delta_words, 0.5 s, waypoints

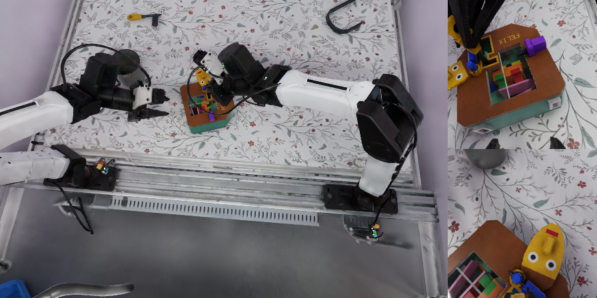R -33 741 430, -59 70 39, 56 1 83, 11. L -161 744 364, 82 56 10, -3 23 -97, 36. Camera 854, 0 95 31, 100 -1 0

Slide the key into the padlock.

R right 4 up 1 near 2 cw 31 close 11 L tipaway 0 open 1
